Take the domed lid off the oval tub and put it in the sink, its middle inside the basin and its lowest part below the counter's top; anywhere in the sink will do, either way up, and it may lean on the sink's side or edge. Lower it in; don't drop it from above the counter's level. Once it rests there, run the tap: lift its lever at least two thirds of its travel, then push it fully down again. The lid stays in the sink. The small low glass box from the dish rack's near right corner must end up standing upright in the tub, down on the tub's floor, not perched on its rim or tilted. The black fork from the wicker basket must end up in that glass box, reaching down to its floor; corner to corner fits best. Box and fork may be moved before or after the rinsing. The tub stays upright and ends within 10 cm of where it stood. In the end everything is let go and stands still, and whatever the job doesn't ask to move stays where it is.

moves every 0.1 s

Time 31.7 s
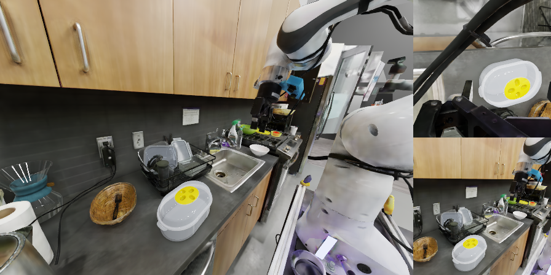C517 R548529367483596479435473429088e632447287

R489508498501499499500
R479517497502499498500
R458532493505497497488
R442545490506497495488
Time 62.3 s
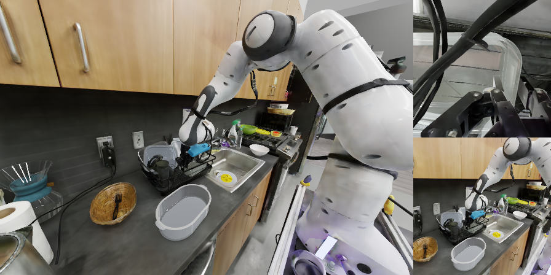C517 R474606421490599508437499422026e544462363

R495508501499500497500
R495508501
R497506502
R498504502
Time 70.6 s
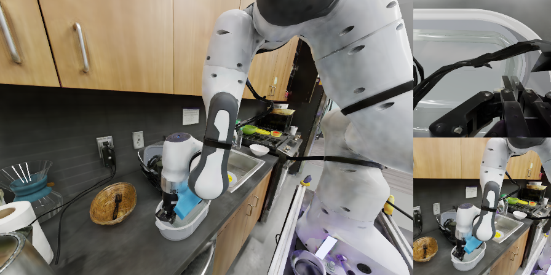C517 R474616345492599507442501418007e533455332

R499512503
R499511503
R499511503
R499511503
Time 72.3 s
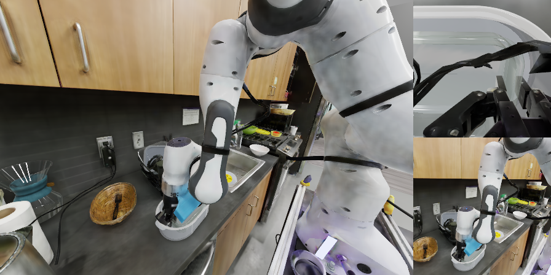C517 R473619346491599506441500419020e531458333

R500497500
R501497498
R501496498
R501496498
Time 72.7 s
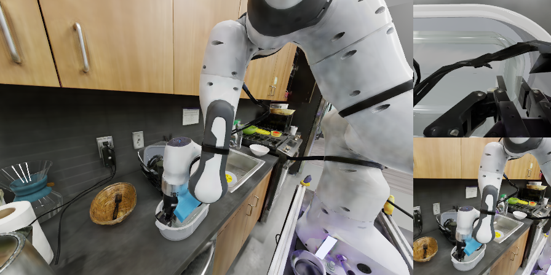C517 R473619346491599506441499419020e531459334

R501497499
R502497499
R502497500
R503486499
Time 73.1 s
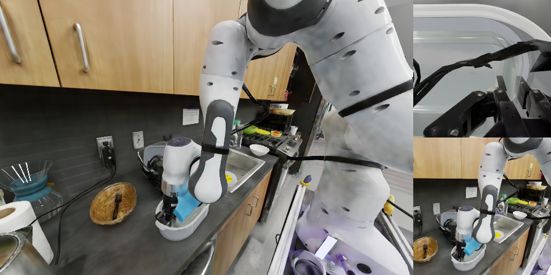C517 R473619346491599506441499419020e531458334

R504475499
R505457499
R508442499
R509435501
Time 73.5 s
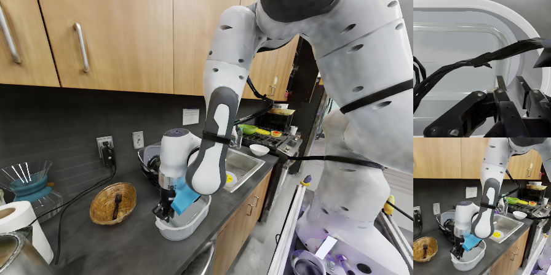C517 R471610345491599506442499418020e537452334

R510434502
R501448510500501499506
R492464517499501499506
R471484525499500500512
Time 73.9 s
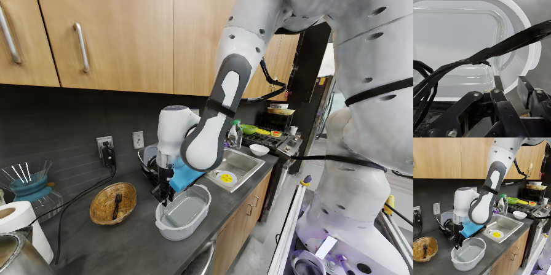C517 R469595349491599506443500418027e547444334

R451499532498500501507
R431511527499501502507
R418521519500501502500
R411530507501502503500
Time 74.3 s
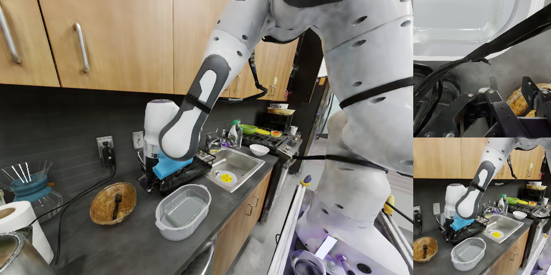C517 R451593357487599507443498418035e542449337

R408534499503502503500
R414534496504502502500
R420531496505503502500
R438525499504503502500
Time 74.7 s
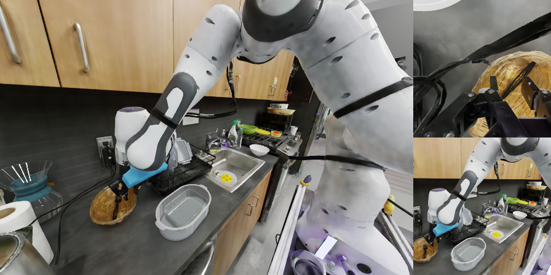C517 R429599356484598509444498417035e529462337

R454520501504504501500
R472515503503504500500
R484510504502504500500
R491507503502503500500
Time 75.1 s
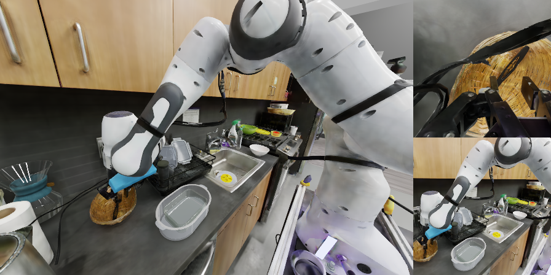C517 R420602356483598510443499418035e524469336

R495506501502503499500
R496506500502503499500
R497506499502503499500
R497506499
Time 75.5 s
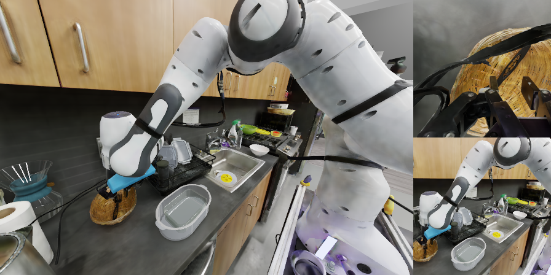C517 R420603357483598512442500419035e523470335

R498505499
R499503500
hold
R500499502
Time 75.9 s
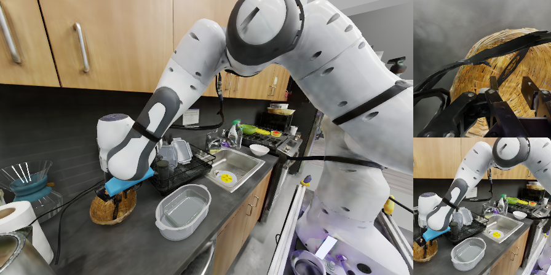C517 R419604356484598513441501419035e522471334

R501498501
hold
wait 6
R495506504498509499500
R489513508497519498500
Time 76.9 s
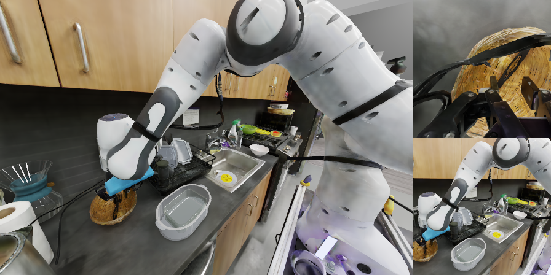C517 R419604357485598513437501422035e522472334

R480521513496529498500
R472529516495535498500
R470536515496534498500
R469541513496531498500
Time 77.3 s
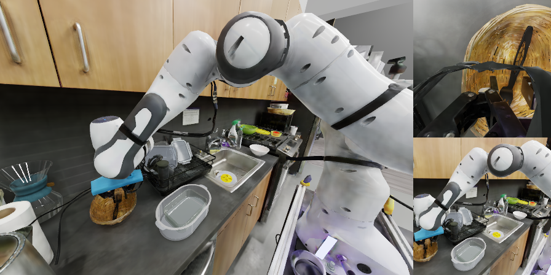C517 R416609362493599513416501446035e518480334

R473541510497521499500
R478539507498513501500
R483533505499507501500
R487527504499504501500
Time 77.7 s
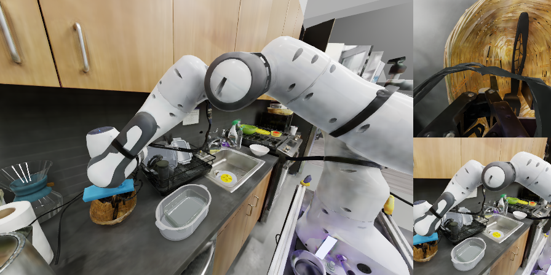C517 R412619364496599512409502458035e514492334

R489518502499503501500
R490511501
R492506500
R494504500
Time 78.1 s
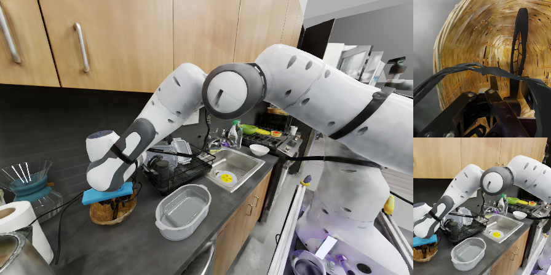C517 R411622365496599513409501459035e513496335

R495504499
R496504499
R496505499
R497504500
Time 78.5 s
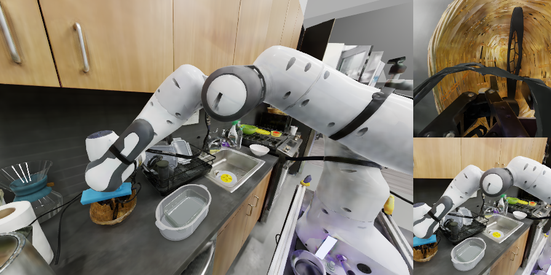C517 R410622364496599512408501461035e513497334

R498503500
hold
hold
hold
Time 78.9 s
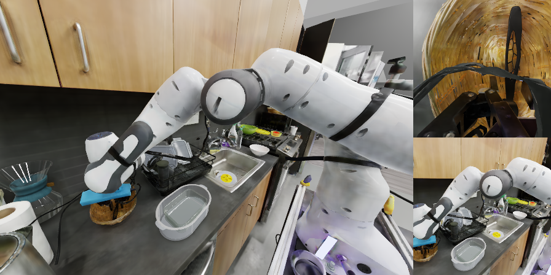C517 R409623364495599512408500461035e512498334

R501498500
hold
R502499500
R502499500
R502499500
hold
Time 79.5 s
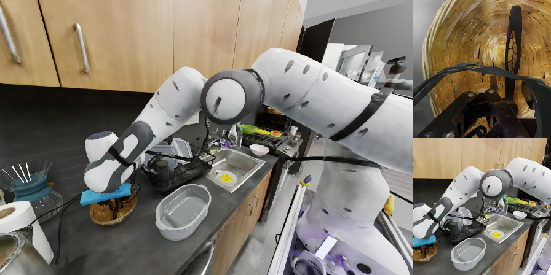C517 R409623364495599512408500460035e513498334

hold
R502499500500500500464
R502499500500500500464
R502499500500500500468
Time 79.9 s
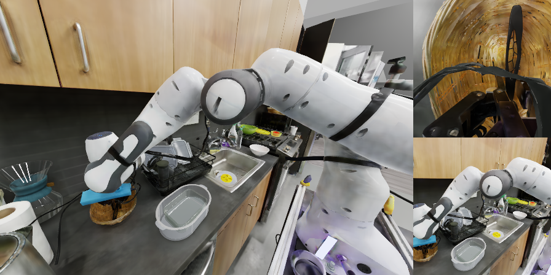C517 R409623365495599512408500460018e513498334

R502499500500500500479
R502499499500500500485
R502499499500500500485
R501499499500500500485
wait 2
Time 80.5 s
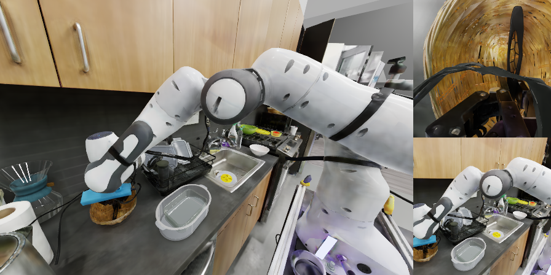C517 R409623365496599512408501460015e513498334

hold
hold
R500487499
R501475498
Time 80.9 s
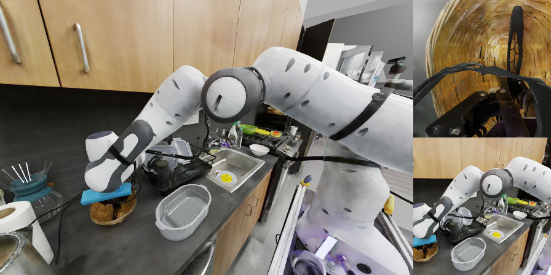C517 R410622364496599512408501460015e513496334

R504455496
R508439493
R520437491500497499490
R532442489499494498490
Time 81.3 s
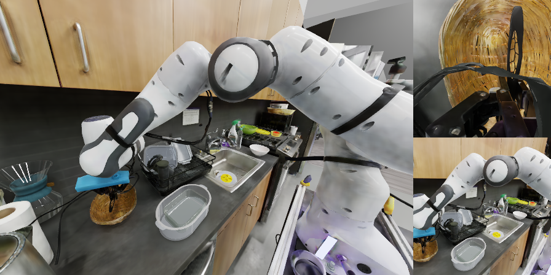C517 R410607363493599512409499459015e516484333

R555459486499487497490
R572473483499481496490
R585483480499475497490
R591487479499472498490
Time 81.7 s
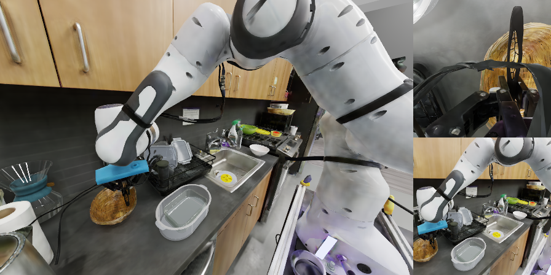C517 R428599359496599510418503443015e525466332

R594487481498468499490
R594485483498465499490
R586485491498462499490
R576486498498459499490
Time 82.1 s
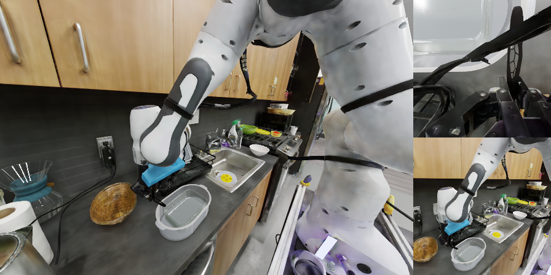C517 R456598354499600505443503418015e538452334

R563489506498457500490
R552491511498457500490
R542494516499457501490
R535496518499457501490
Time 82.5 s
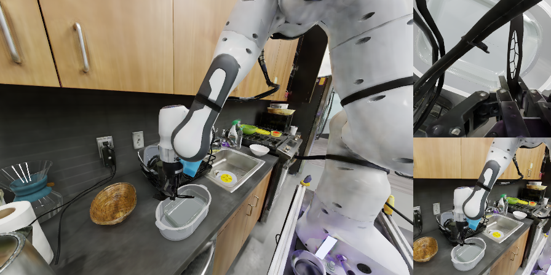C517 R475597356501600501483501401015e548445338

R529498520499457501490
R526499522498457500490
R517498520499464501490
R509497517500471502490
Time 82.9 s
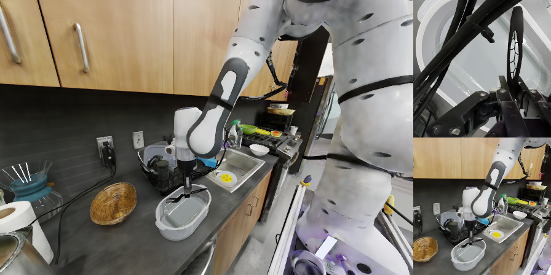C517 R487599361504600498523497403015e553443342

R499496512500481502490
R492494507501489503490
R488494505501494503490
R487493505502497503490
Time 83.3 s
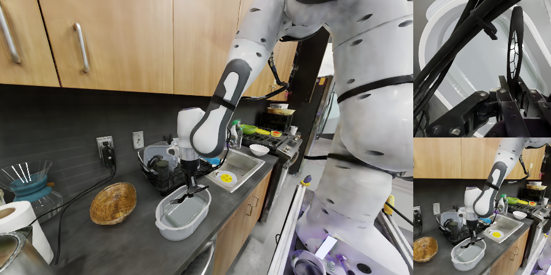C517 R489599362505600498534496406015e554443343

R487494506502498503490
R487494507502498503490
R488495507501499503490
R490497506
